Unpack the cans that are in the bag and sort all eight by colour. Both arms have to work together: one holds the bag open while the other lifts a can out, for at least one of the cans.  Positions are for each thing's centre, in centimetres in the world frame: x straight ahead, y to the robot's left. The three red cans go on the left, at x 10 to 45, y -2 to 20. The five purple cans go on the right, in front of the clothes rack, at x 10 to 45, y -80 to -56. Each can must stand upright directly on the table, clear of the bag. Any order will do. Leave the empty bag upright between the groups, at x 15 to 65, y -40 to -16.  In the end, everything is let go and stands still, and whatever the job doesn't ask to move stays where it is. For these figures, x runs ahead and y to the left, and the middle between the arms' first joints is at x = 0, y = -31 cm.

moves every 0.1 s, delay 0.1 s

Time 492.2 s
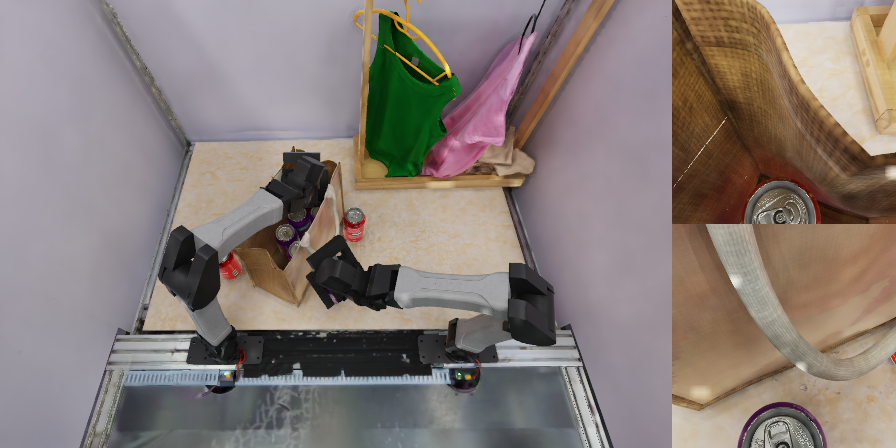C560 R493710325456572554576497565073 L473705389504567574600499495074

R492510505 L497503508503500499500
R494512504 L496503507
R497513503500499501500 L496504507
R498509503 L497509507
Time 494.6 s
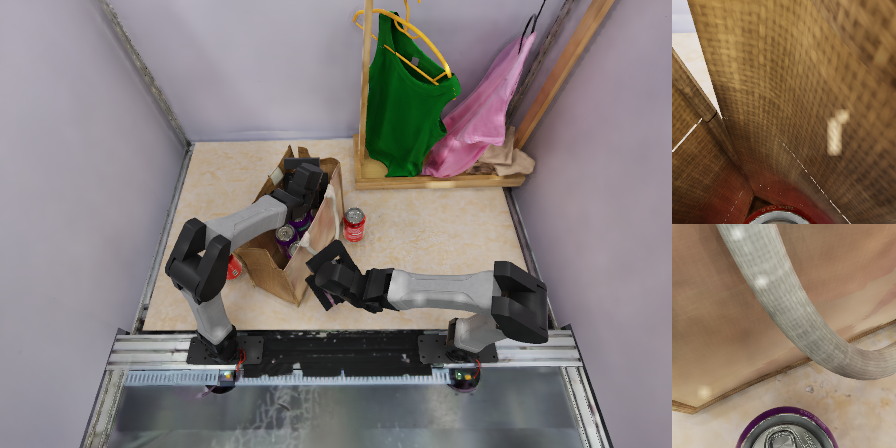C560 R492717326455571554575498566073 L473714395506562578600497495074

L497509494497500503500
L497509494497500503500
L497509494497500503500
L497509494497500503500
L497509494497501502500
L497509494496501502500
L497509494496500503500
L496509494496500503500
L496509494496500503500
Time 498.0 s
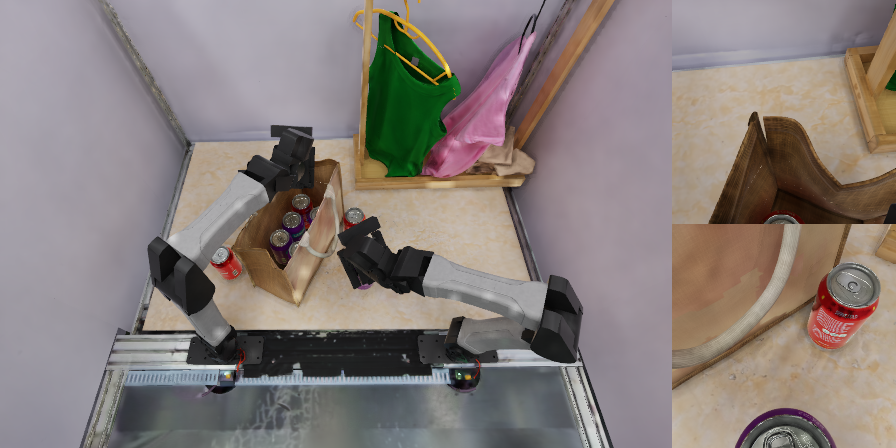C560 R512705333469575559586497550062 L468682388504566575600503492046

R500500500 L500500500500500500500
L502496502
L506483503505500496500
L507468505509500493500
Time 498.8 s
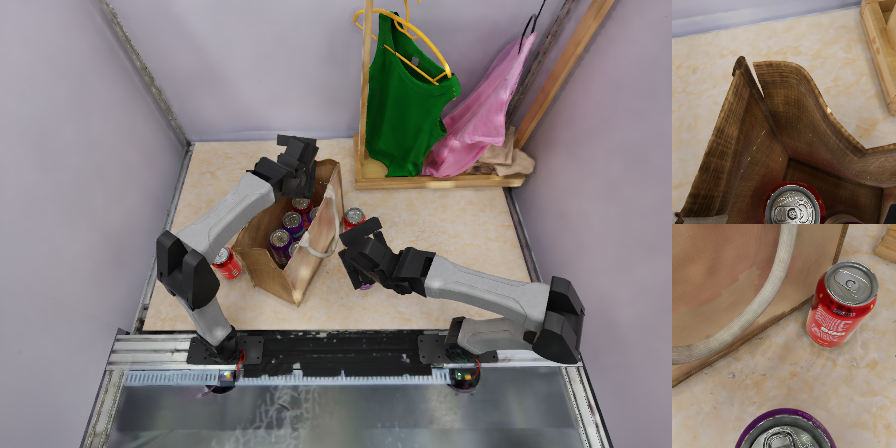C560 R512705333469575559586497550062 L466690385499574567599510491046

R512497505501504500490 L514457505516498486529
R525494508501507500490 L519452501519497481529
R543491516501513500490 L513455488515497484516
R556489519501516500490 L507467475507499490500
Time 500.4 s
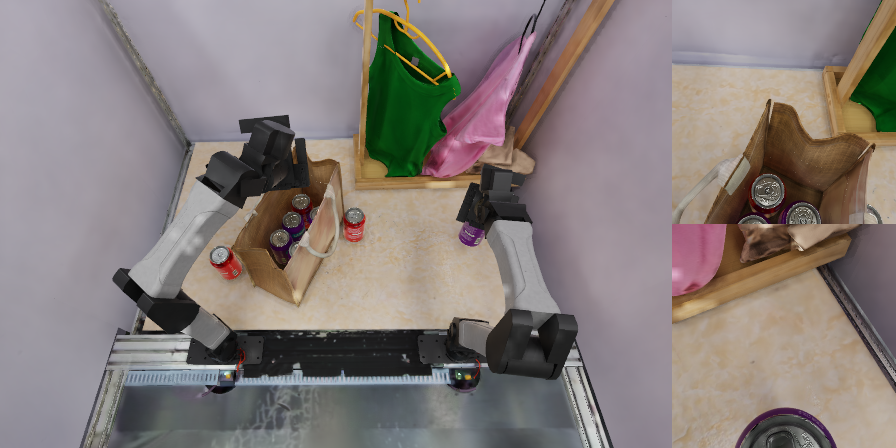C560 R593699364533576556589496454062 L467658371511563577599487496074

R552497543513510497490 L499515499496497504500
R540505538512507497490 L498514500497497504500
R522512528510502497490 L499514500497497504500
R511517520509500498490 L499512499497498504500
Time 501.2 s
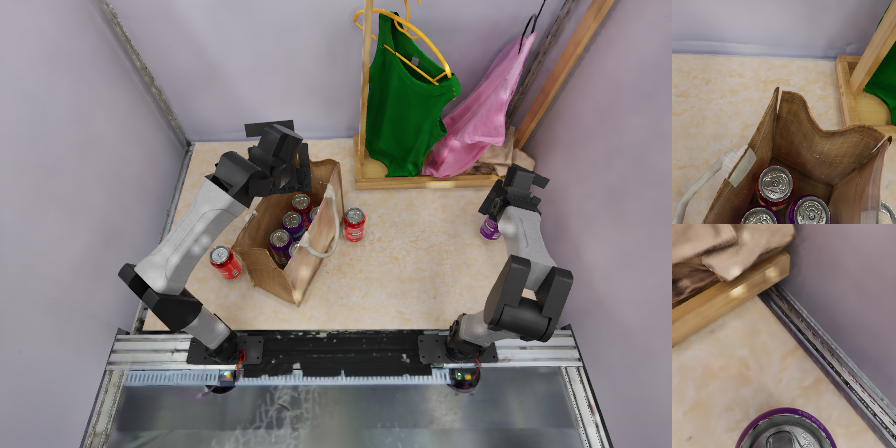C560 R611712373543573553580497440062 L467662370506566575600491500074

R500509507504498499490
R500503508504498499490 L501498500
R501499509505498499490 L501497500
R501498510505498499490 L501497500
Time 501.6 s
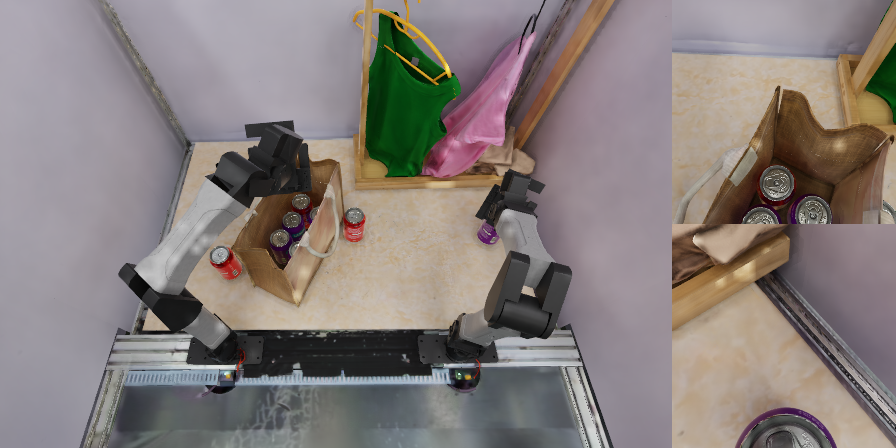C560 R610716372542574552580497440062 L467662370506566575600491500074

R501498509504498499490 L501497500
R500498508504498499490 L501497500
R500499506503498499490 L500497500
R500500504502498499490 L500497500
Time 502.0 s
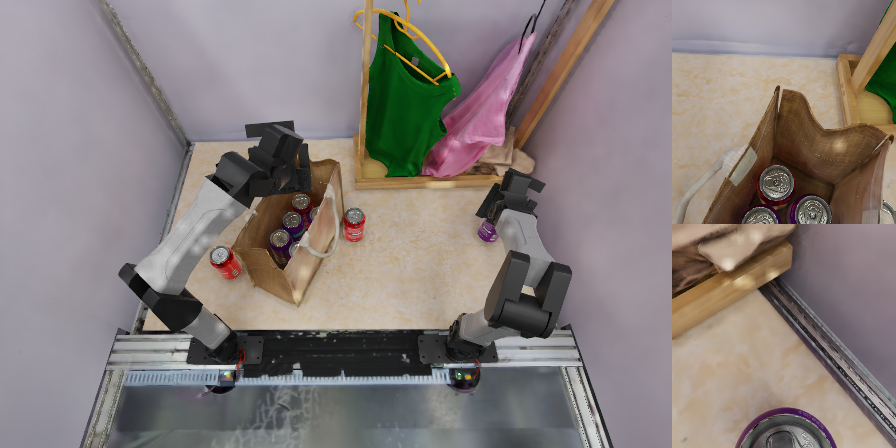C560 R611715374542573554580498440062 L467662370506566575600491500074

R500500502 L500497500
L500497500
L500497500
L500498500
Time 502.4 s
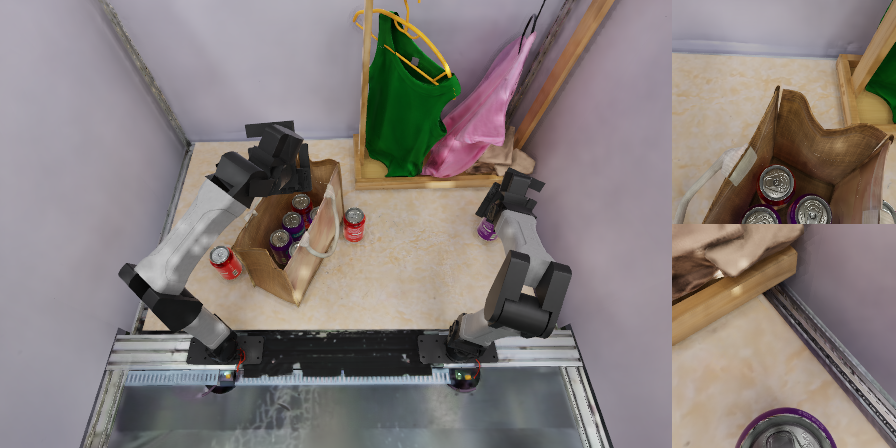C560 R611715375542572556581498442062 L467662370506566575600491500074

L500498500
L500498501
R500504499 L503505508501498499500
R500508499 L505513515502496498500
R500508500500500501514 L506531523501493499500
R500505500500500501512 L506546530500491501500
R500502501500500500511 L506554534500490501500
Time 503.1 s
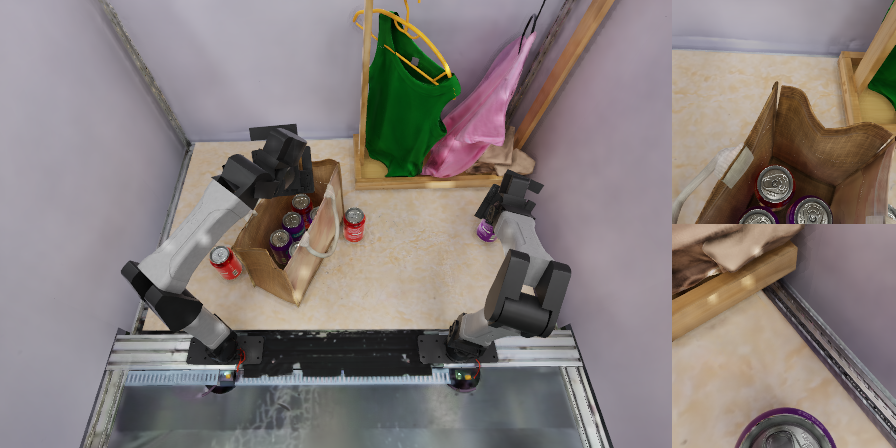C560 R611716375542571556581498442069 L468668372504566575600492501074

R499505497 L506558539501490501500
R495502488494501502500 L502560539501490501500
R491498481491501503500 L500559537501491501500
R489487477491501504500 L500552533502493500500
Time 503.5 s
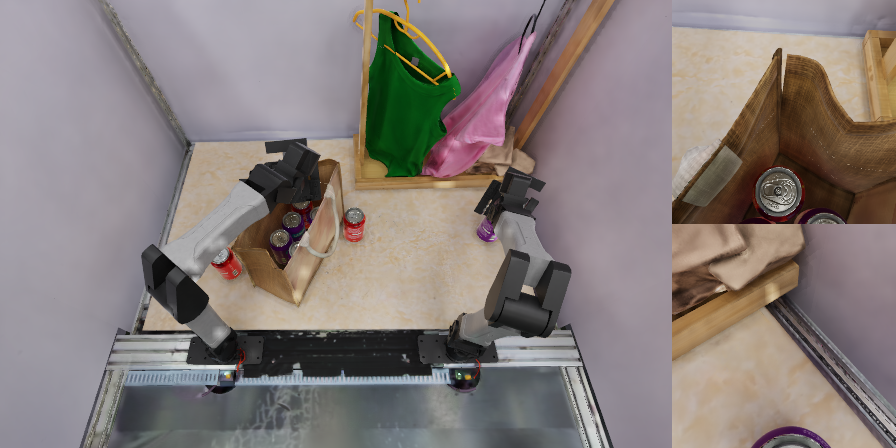C560 R612715377543569559581499441074 L469686378497569572600497508074

R488474475492501504500 L500547529502494499500
R483459473493499503500 L498540523502495499500
R478452470492496502500 L496536518501495500500
R460453463489487502500 L496527514500496500500
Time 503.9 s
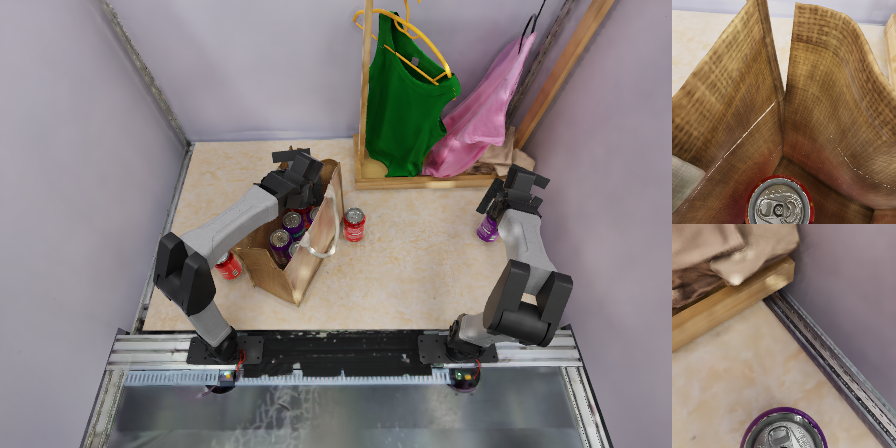C560 R610707373542571557581498442074 L469699383493570571599498511074

R444456457485479502500 L496518512500496500500
R429464451483471501500 L497512511501497500500
R422470447483466501500 L496510509501497500500
R418479444483462501500 L496511509500497500500
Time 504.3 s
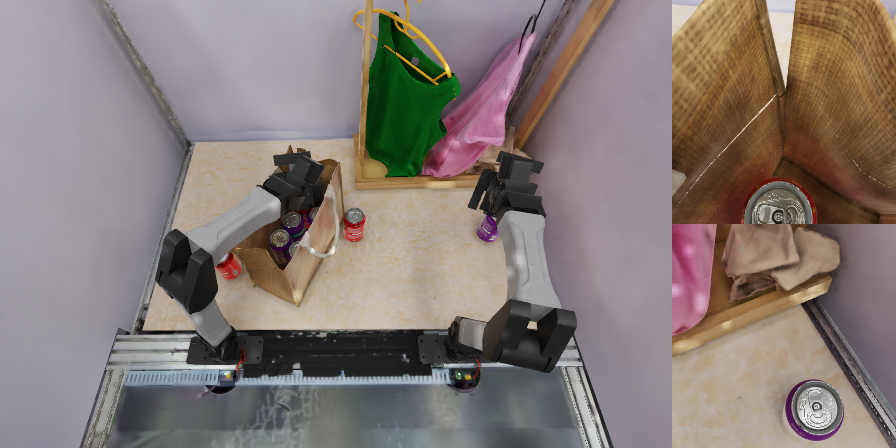C560 R594690367531571563592495460074 L469702384493570571599498512074

R419484443483461501500 L495511508500497501500
R419487444484460501500 L496516509500497501500
R421487444486459501500 L498521508
R422488444488459501500 L499523506
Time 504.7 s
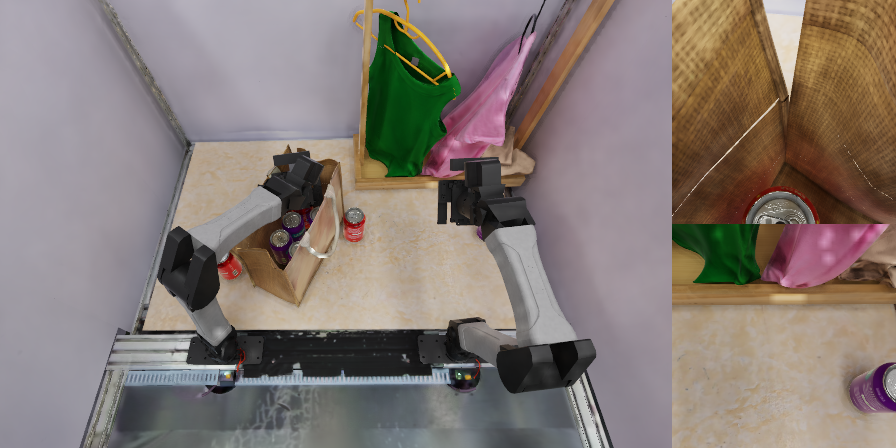C560 R567682357503576565600493503074 L468705386492569571599498513074

R424487445489459501500 L499522505
R427487446491459501500 L499518505
R430488448493460500500 L499516506
R440494454493465499500 L499515505
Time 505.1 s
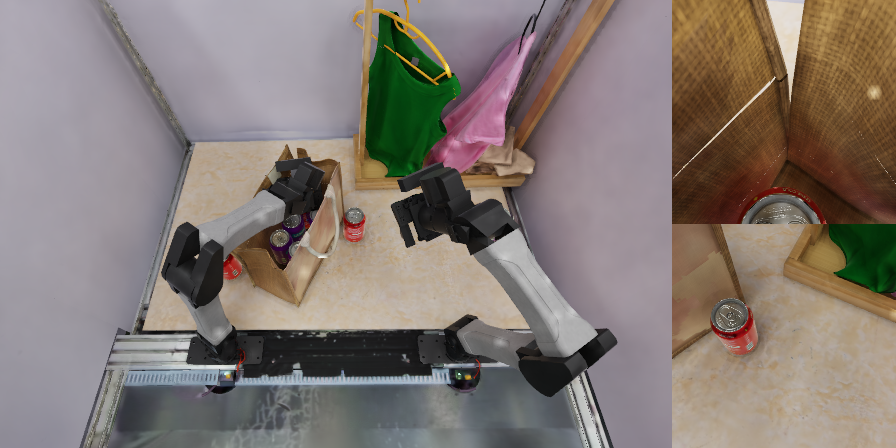C560 R540676344471577557587496549074 L468711387491570571599498514074

R450498460493470497500 L498516504
R468500469494479496500 L498514501
R481499475495485496500 L498512499
R494500481495491496500 L497510498497501502500
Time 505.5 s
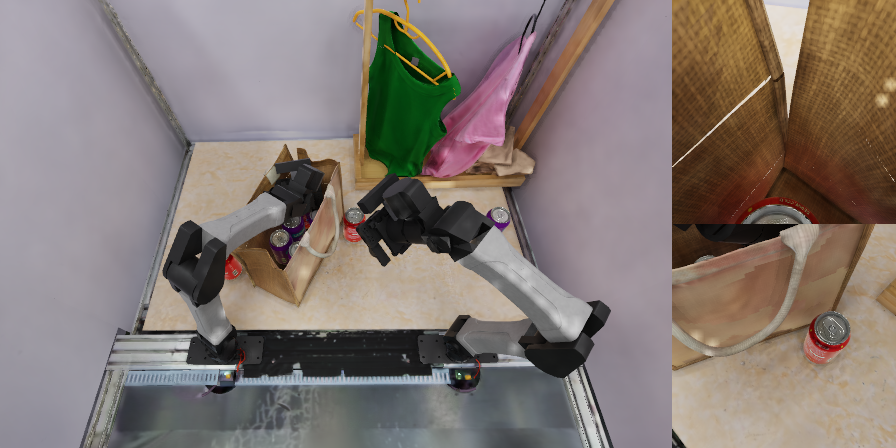C560 R522674335454578544567498574074 L468713389491568573599496515074

R502501486496495496500 L497509497496501502500
R506502489496498496500 L497509497496501502500
R507503489495498496500 L497509496496501502500
R507503489495498496500 L498507496496501502500
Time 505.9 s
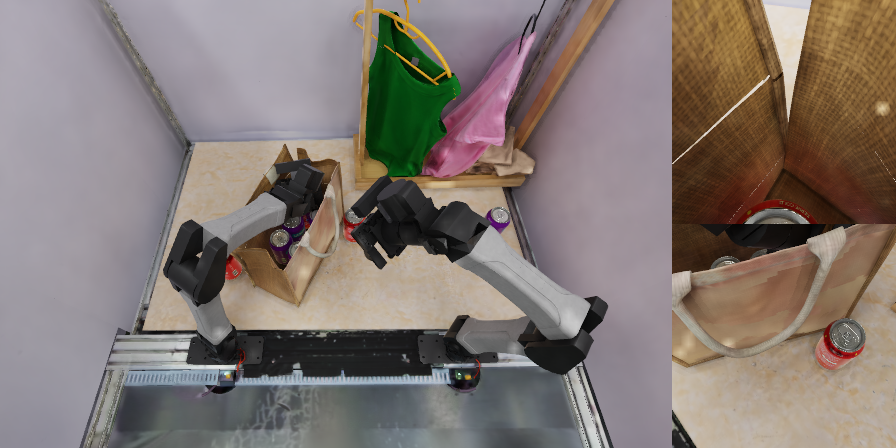C560 R519673334452577542564498577074 L468714389491568573599496516074

R507503489495498496500 L498507495497501502500
R507503490496499496500 L498506495497501502500
R506504492497499496500 L498506495497501502500
R505504494497500497500 L498506495497501502500
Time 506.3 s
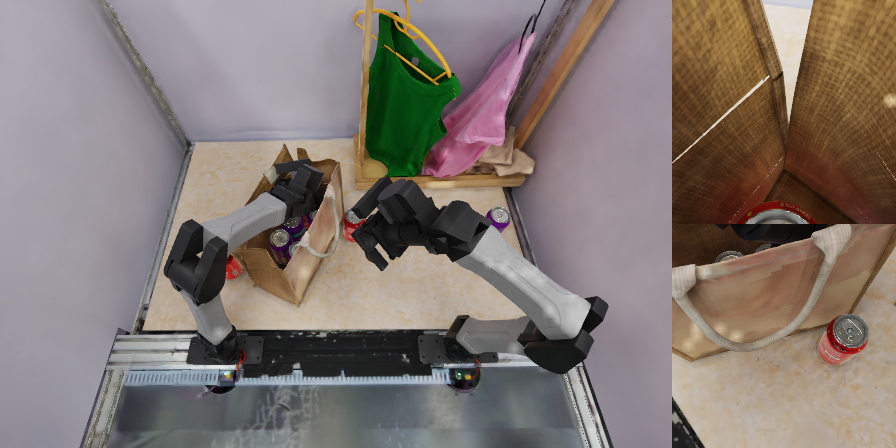C560 R520673332453579540563499578074 L468714389491568573599496516074

R503502497 L498506495497501502500
L498506495497501502500
L498506495497501502500
L498506495497501502500
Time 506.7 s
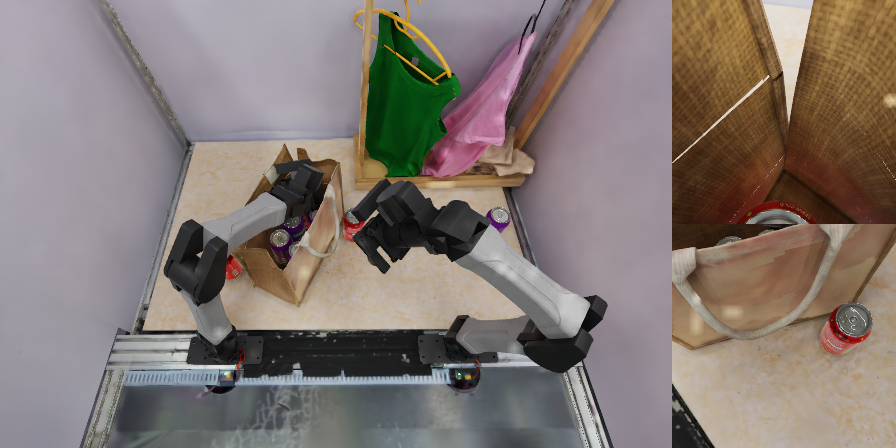C560 R521674331455581537563499578074 L468714389491568573599496516074

L498506495497501502500
L498506496497501502500
L498505496497501502500
L498505496497501502500
L495510494497501502500
L493514492497501502500
L493514492497501502500
L494513491497501502500
L494512489496501503500
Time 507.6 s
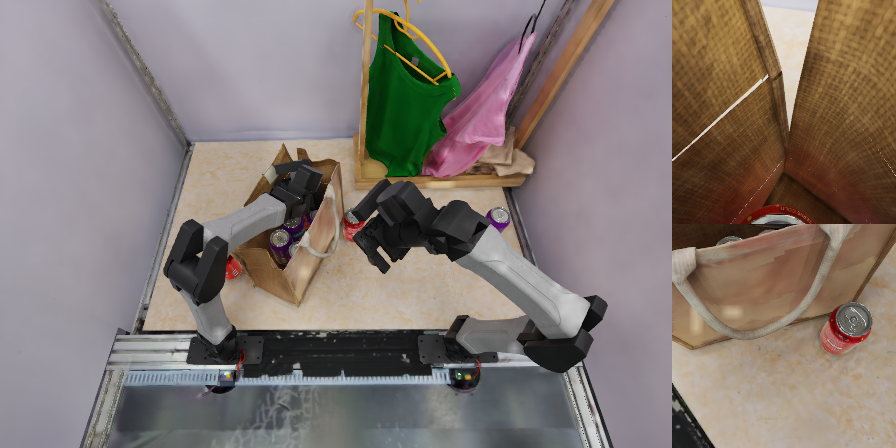C560 R521674331455581537563499578074 L468715390492567574599495516074

L494511489495500503500
L494511488495500503500
L494511488495500503500
L494511488495500503500
L494511488495500503500
L494511488495500503500
L494511488495500503500
L494511488495500503500
L494511488495500503500
L494511488495500503500
L494511488495500503472
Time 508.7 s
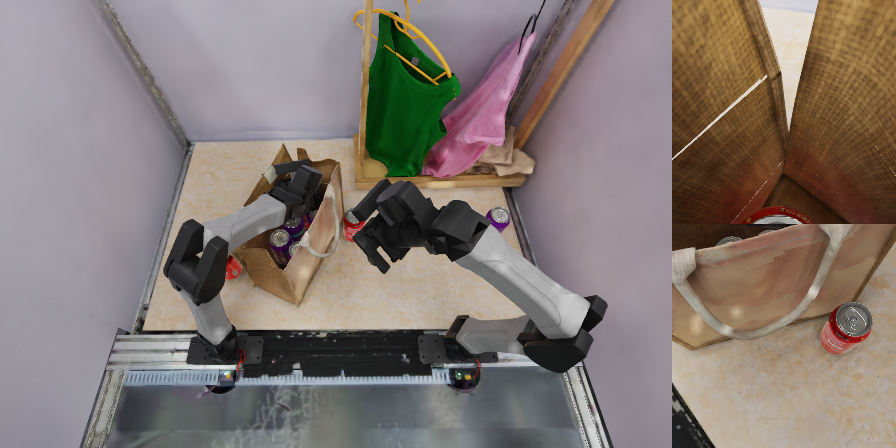C560 R521674331455581537563499578074 L468715390492566574599495515074

L494511488495500503472
L494511488495501503483
L494511488495501503484
L494511488495501503484
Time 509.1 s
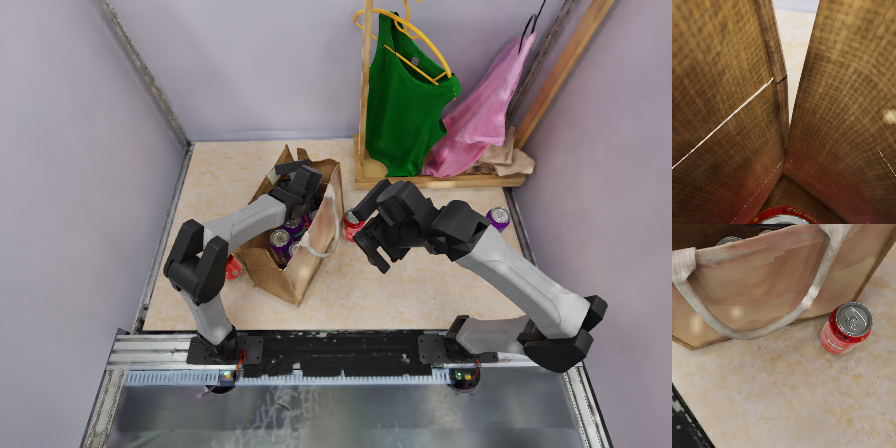C560 R521674331455581538563499578074 L468715390492566574599495516063

L494511488495501503484
L496502492495501503490
L498494497495501503490
L500486501495501503490
L503477505496501503490
L504470508
L506461512
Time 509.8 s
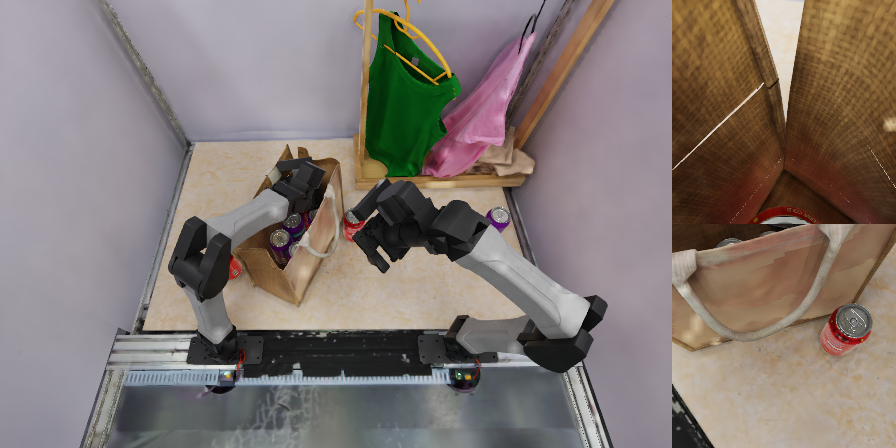C560 R521674331455581538563499578074 L468715390490571570599499515063

L506462512503500498490
L505463512506499497490
L505463513509499495490
L505463514510499495490
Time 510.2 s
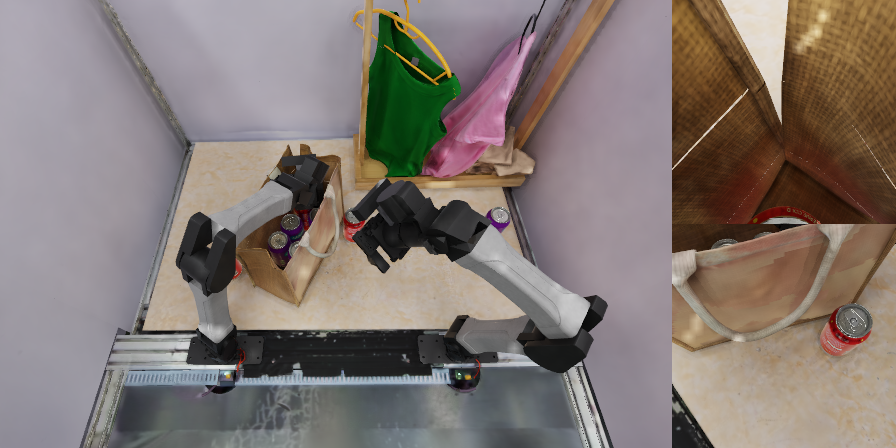C560 R521674331455581538563499578074 L468714390488575565599504513063

L505463515510498495490
L505462515510498495490
L506463515511498494490
L507466516512498494490
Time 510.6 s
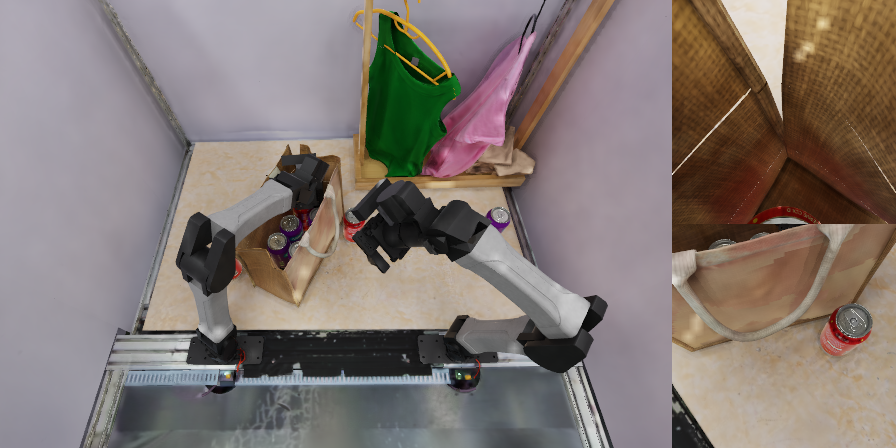C560 R521674331455581538563499578074 L468713389488576564599505513063

L506470516512498494490
L506472516511498494490
L506473515511498494490
L505476513510498495490
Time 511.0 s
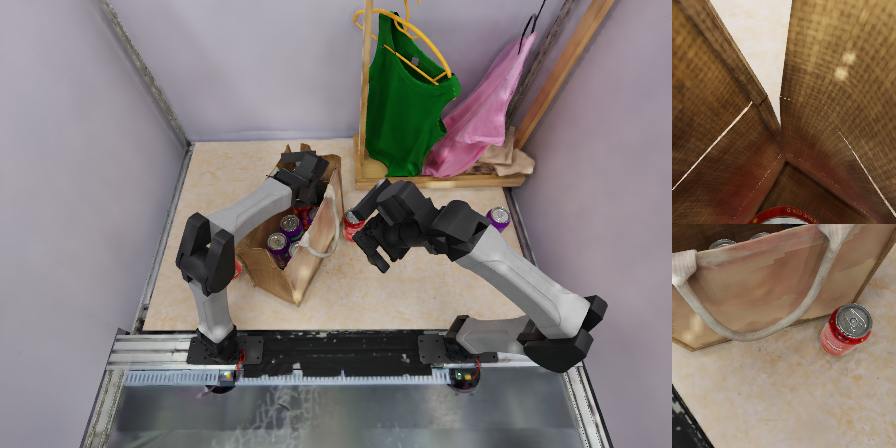C560 R521674331455581538563499578074 L469711390489575565599504513063

L504483511508498496490
L503491509506499497490
L502500505
L500505501
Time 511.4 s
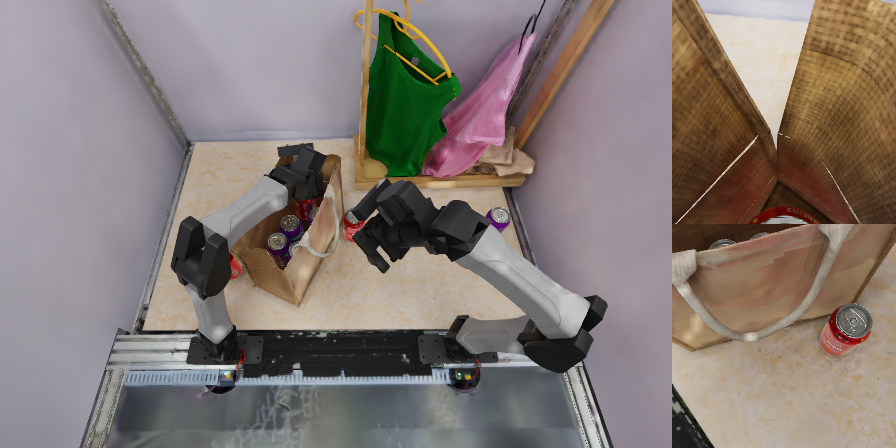C560 R521674331455581538563499578074 L470705393491570571599498514063

L499506499
L499507497
L499508496
L499508496
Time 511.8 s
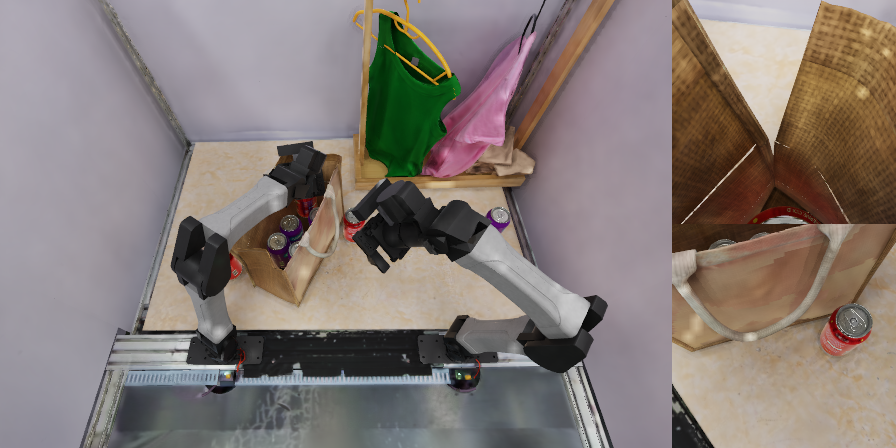C560 R521674331455581538563499578074 L470704394492569572599497514063

L498507496
L498507496497500502490
L498507495497500502490
L498507495497500502490
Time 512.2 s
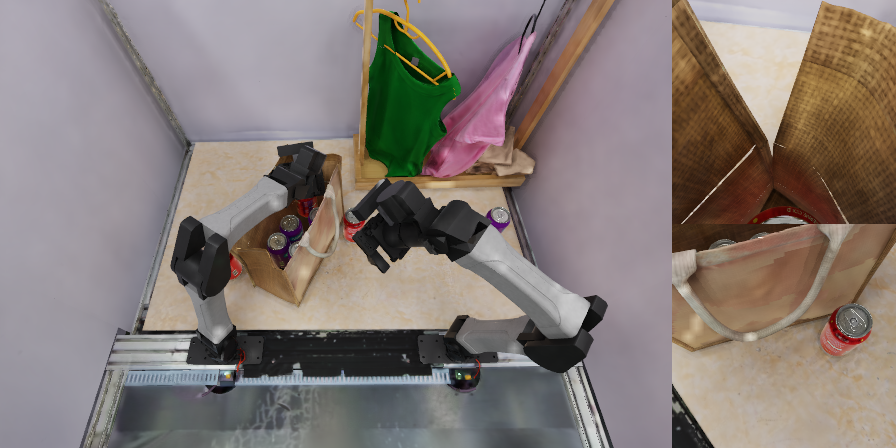C560 R521674331455581538563499578074 L470704394492568573599497514063

L498495495496500502490
L497483495496500503490
L498473493496501503490
L501464493498501502490
L503458491499503501490
L503456485499504502490
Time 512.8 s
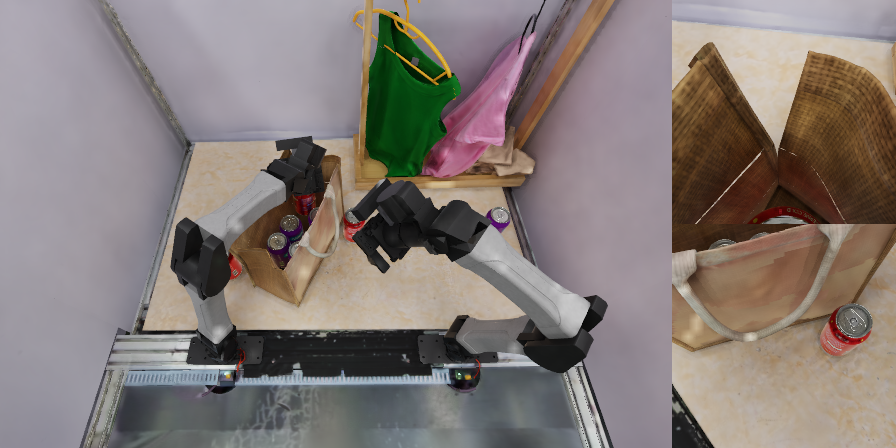C560 R521674331455581538563499578074 L470698393491570571599498514063

L504450479499506501490
L503445475500507501490
L505439472501509498490
L507436471501510496490
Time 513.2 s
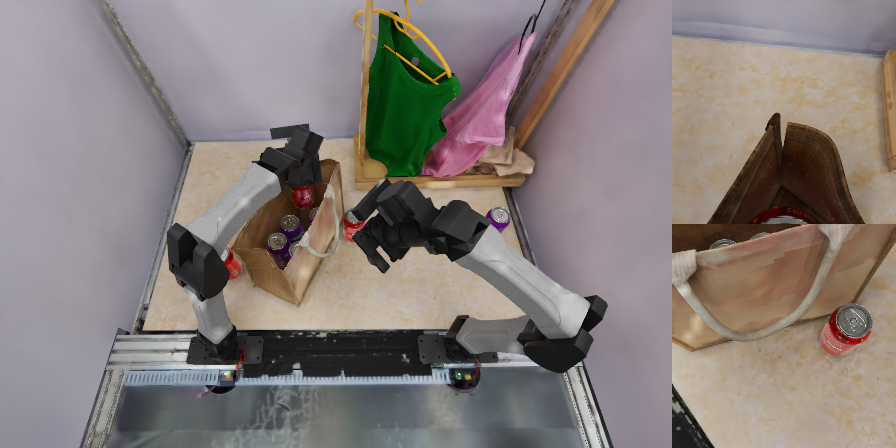C560 R521674331455581538563499578074 L469685391492569572599498513063

L506445474501509496490
L507457478500509496490
L508478480498508498490
L510492483495508499490
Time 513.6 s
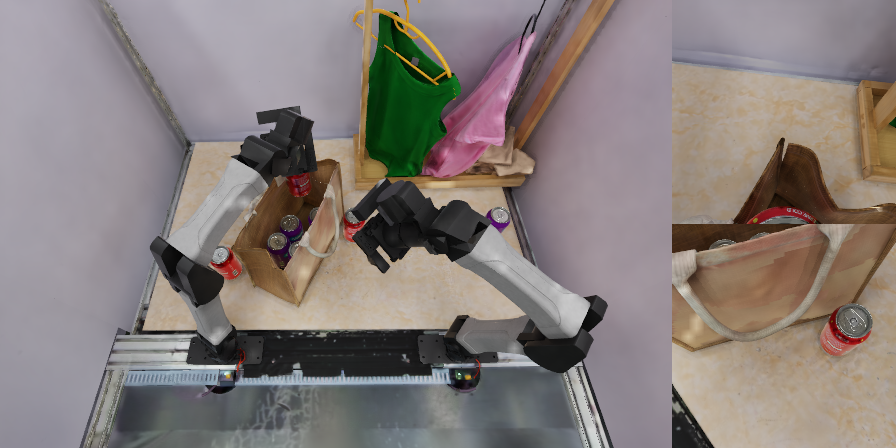C560 R521674331455581538563499578074 L468668388497564577599492511063

L511499486495507500490
L512498488496507499490
L513496490497507498490
L514495491498507498490
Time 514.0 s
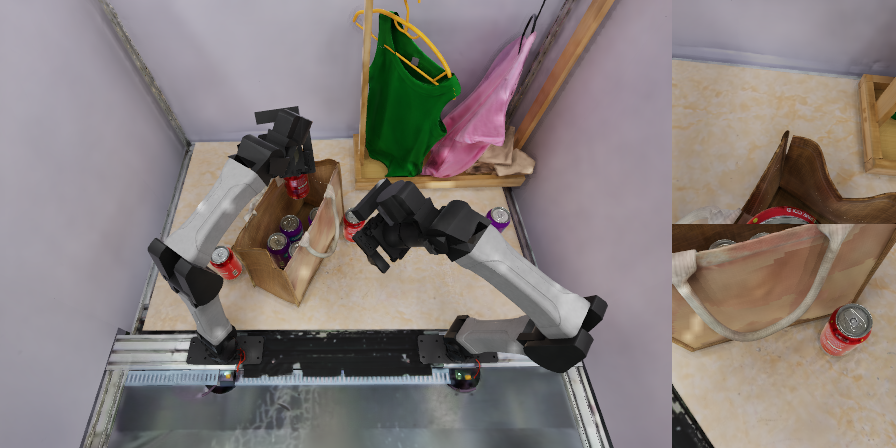C560 R521674331455581538563499578074 L467668386497566575599493510063

L512496493498506498490
L509498495499504499490
L503502498
L500503500
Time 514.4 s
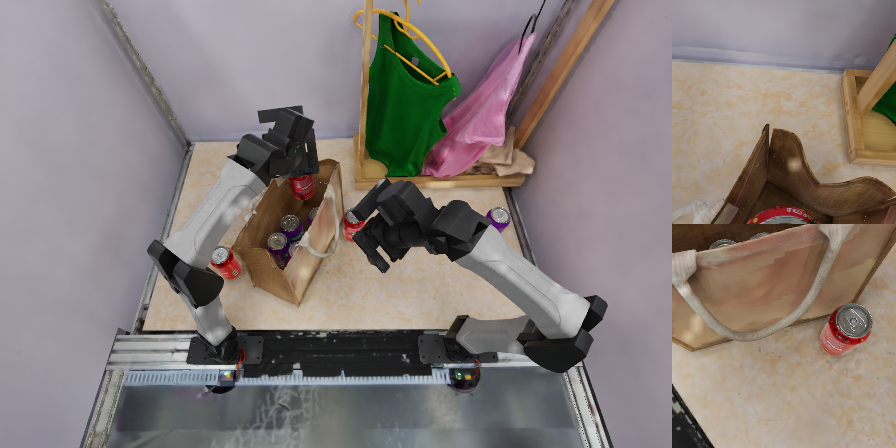C560 R521674331455581538563499578074 L471666384502566575599491505063

L499503501
L499503501
L500502502
L500502502
L500502502
L500502502
L500502501
L500502502
L500502502
R492496503501498500500 L499495494498502499490
R484492506501496500500 L497488486496504498490
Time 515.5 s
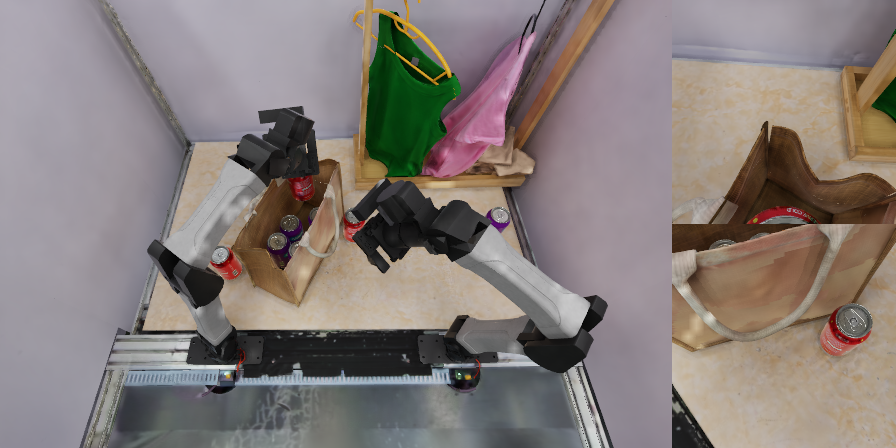C560 R521674331455581538563499578074 L471666384503567574600492504063

R468485511502493500500 L494469478496506493490
R457482514502491500500 L492452473498508489490
R445479517503488499500 L482441476502508487490
R440478519504487499500 L470439481505506488490
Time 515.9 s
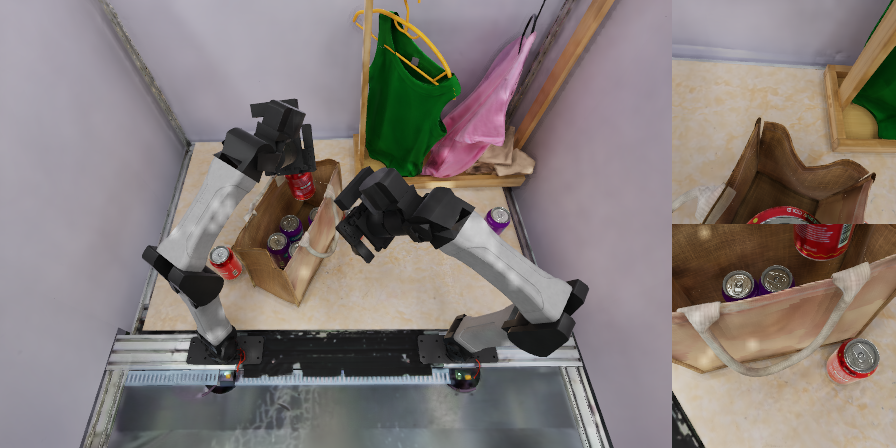C560 R510668336450578538559498581074 L471657379512567574599484498063

R443483517503488499500 L454452488506505496490
R450491513502489498500 L444462492507504503490
R466500507501491497500 L433478499507501510490
R476505503499492496500 L425488505507497513490
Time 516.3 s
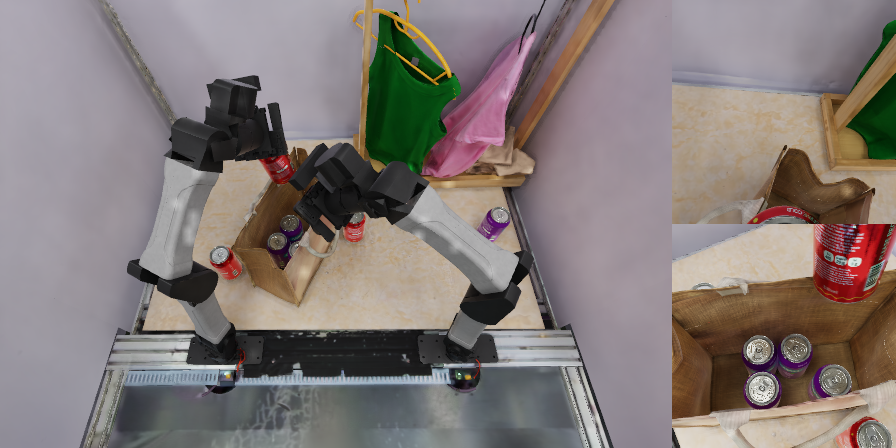C560 R489659345443573538551495586074 L456643380514560578598481497063

R490509497498494495500 L422507510504492512490
R497508495498495495500 L424521516503488510490
R502510492497496495500 L433535521503485506490
R503509492497497495500 L439543525504483503490
